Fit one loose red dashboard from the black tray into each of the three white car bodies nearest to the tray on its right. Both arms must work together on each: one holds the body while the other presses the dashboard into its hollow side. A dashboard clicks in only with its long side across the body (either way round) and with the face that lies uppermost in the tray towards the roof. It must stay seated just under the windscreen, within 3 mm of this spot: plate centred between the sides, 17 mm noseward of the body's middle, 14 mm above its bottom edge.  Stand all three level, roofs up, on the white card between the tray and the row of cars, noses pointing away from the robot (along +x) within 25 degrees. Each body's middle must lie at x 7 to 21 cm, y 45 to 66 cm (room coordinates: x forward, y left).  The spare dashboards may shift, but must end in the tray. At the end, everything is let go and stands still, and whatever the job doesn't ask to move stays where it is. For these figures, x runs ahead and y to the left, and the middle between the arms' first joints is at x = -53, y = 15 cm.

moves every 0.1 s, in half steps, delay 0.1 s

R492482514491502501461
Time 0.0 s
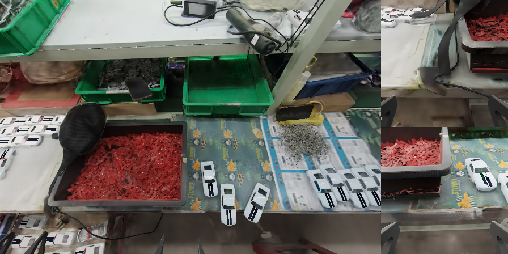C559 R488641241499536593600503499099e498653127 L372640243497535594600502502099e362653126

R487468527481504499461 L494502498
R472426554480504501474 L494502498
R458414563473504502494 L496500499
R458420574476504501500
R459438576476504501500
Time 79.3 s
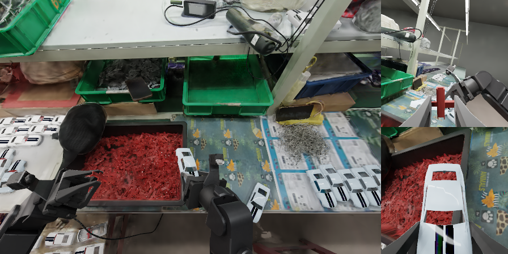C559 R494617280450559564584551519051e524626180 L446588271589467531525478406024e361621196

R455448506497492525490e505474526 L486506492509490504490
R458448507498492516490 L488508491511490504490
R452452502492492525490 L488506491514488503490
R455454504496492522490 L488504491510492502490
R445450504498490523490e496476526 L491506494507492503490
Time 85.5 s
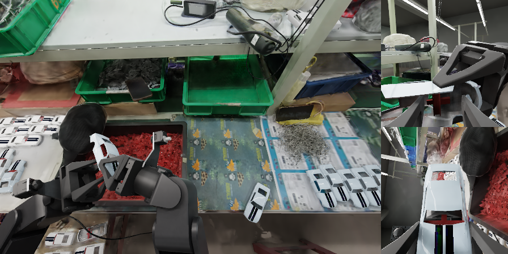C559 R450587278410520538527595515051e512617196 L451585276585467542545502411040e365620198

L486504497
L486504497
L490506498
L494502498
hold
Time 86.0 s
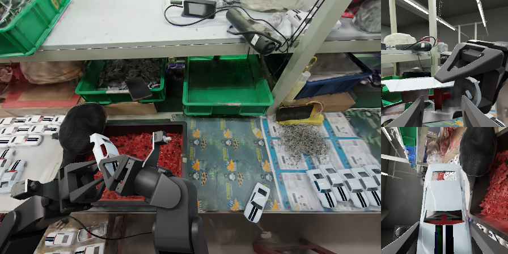C559 R450587278410520538527595515051e512617196 L450586276584467542545502411040e364621197

hold
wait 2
L497502497
L493504495
L488506493
L486506492
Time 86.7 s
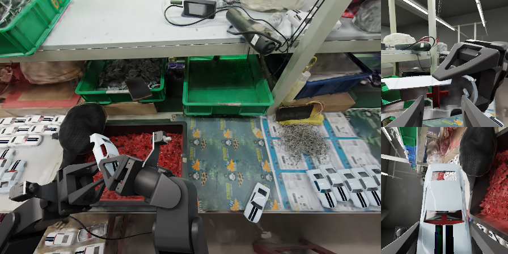C559 R450587278410520538527595515051e512617196 L449587275585467542545502411040e363622196

L479506487
L475504486
R498502499508496497490 L465506486500500504533
R496504499517492494490 L456508485501502509533
R496510499524488488490 L449504488501504513520
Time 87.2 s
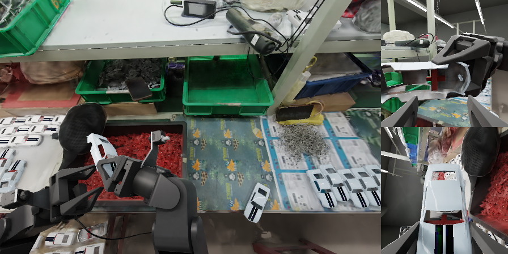C559 R449586277409519536527594521051e513616196 L444589271586470541543502410061e358623193

R502518501526486484490e526484499 L448504495500504515500
R507522503527488481490e532480500 L450498502503504520500
R509518504528488483490 L449496504501506524500
R505508504530486484490 L448486507503506525500
R502508505531486482490 L449492510502506527500
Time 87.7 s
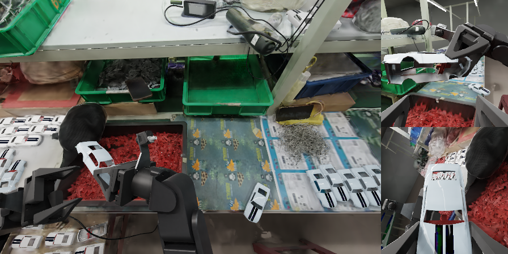C559 R446589275406521528533581549051e516614196 L431591269592485536537509408072e346618192

R506506507531488482490 L451502509501508526500
R509506506528488483490 L450506513498506527500
R506508507528488483490e522466511 L453502516498504527500
R506506507530488484490e521462513 L458498514501506526500
R509508506531486482490 L470494512499506525500
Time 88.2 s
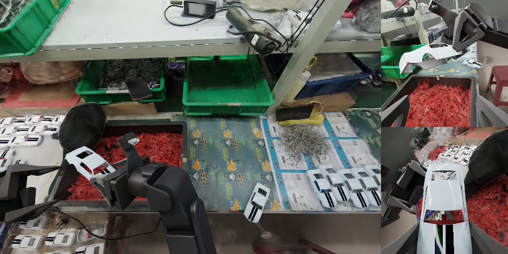C559 R444591273406527520532558575051e518610198 L420592269596507527526516405072e336606195

R506506507530488484490 L473494513499504525500
R503508508530488484490 L483492510501506526500
R502504505532486485490 L491492512499506525500
R502504507530488484490e506464517 L500486511499506525500
R500502506530488484490e504466517 L506486511501508526500
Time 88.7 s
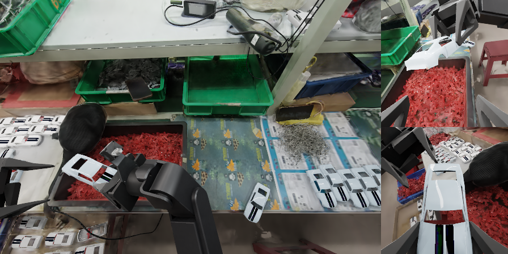C559 R444593272407534515525528592051e519604201 L416591269594529520514520403072e333593200

R504506506531486480490 L518484509501508526500
R506504507530488484490 L528480511499506525500
R502502507530488484490 L540480507500508528500
R497500503531484486490 L554476504499510525500
R496498505531484486490 L559474504499510523500
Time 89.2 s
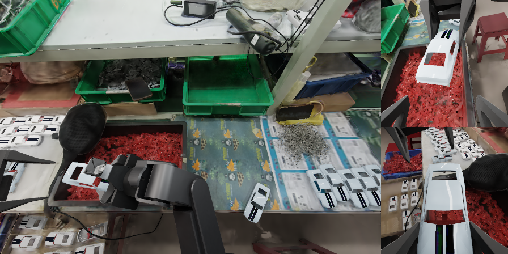C559 R444596271411544514514496599051e519599204 L419589270585551514503521402072e337580206

R490496505531484486490 L554476504501510526500
R490490503517492496490 L546496508500506515500
R495480507505500504490 L539514511
R500484506 L524528510
R500486504 L515524506
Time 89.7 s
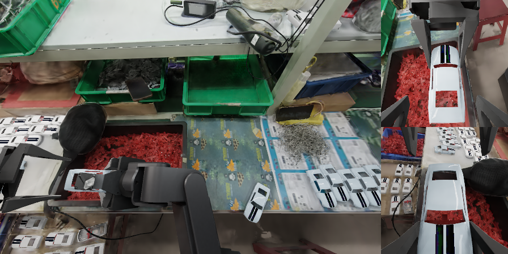C559 R443598271414549513504480598051e517597206 L429587270578562509495521402072e346571212

R499488504e507488503 L517516505
R499490504e507486503 L519510505
R503496503 L522512504
R507500503 L519514505
R506500502 L519514507
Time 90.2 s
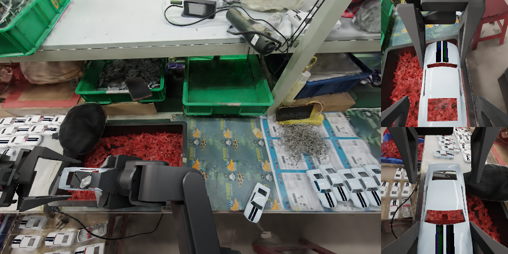C559 R441596271412546513504479598051e517596206 L431591271577563509495521402072e347573212

R506500502 L519512505
L518510503
L514506503
Re508490501 L509502504
Re508492501 L509502504
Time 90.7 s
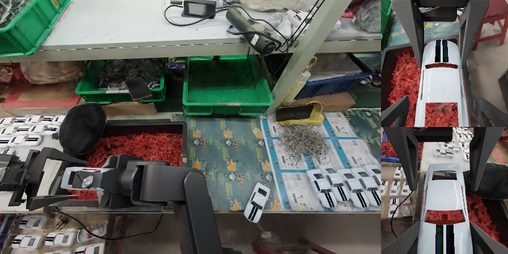C559 R442596271413547514504479598051e517596206 L433593271577563509495520402072e349575213

R504502501 L509500504
L509500504
R496498499 L508500501
R496498499
hold
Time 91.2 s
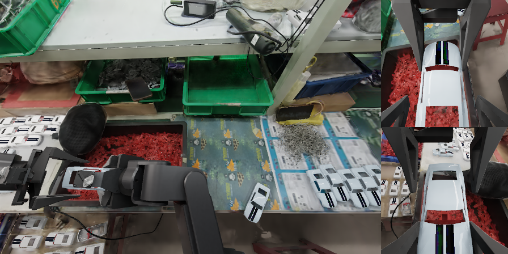C559 R443596272413547514504479598051e518595206 L434594271577563509495521402072e350575213

hold
hold
hold
L500500500500500500465
L500500500500500500465
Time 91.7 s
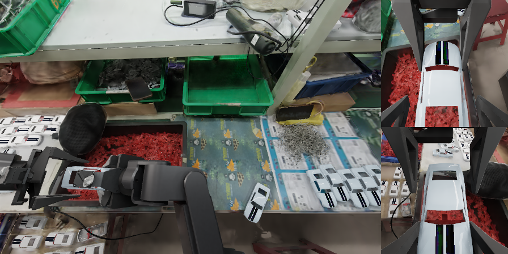C559 R442596272413547514504479598051e518595206 L434593271577563509495521402066e350575213

L500500500500500500478
L500500500500500500488
L500500500500500500488
L500500500500500500488
R500500500500500500522
R500500500500500500522
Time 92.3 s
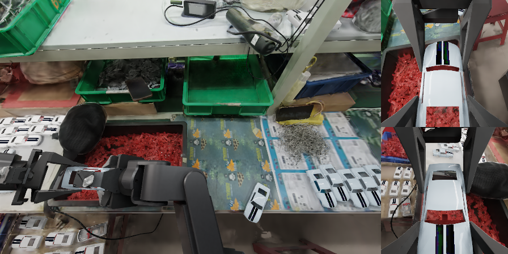C559 R442596272413547514504479598053e518595206 L434593272577563509495521402051e350575213

R500500500500500500516
hold
hold
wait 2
R512496498 L483498500
R522490498500502500500 L465498501
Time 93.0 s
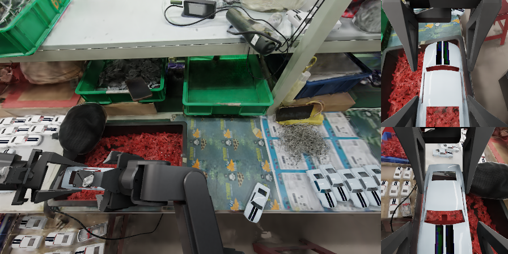C559 R442596272413547514504479598070e519594206 L434594271577563509495521402051e349575213

R535488505498508499500 L439498502501492498490
R541492512498512499500 L419496505499484497490
R531504519497518501465 L405502497499478497490
R522514526497524501465 L417502493500476496490
R511530532496530500478 L429504478500476494490
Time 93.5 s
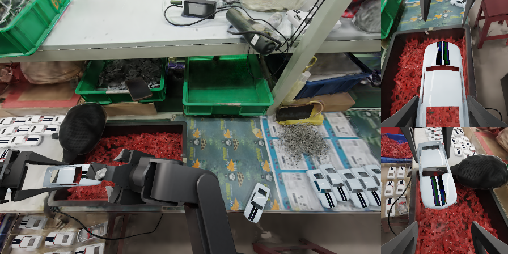C559 R449594275415548522515481597048e522594204 L419595273576562518507519402051e339578207

R506544539492534503500 L427506478500470496490
R497546542493534506500 L425506473500468496490
R489544543493536506500 L427506473500468494490
R478544539493534506500 L429506472502468494490
R480546539494532504500 L429508474501466496490
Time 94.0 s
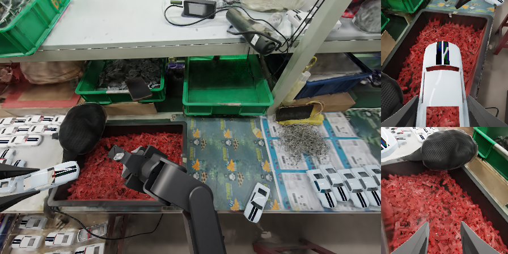C559 R453605288428550548548487587034e520603201 L401598271571559540539515409051e322586193

R484546541493534506500 L429508472501466496490
R487546544491536505500 L431508473501466496490e455528433
R485550544491534505500 L431508473501466496490e461526435
R484552545491534505500 L432508475500466496490
R489560545487538506500 L428508476499466497490
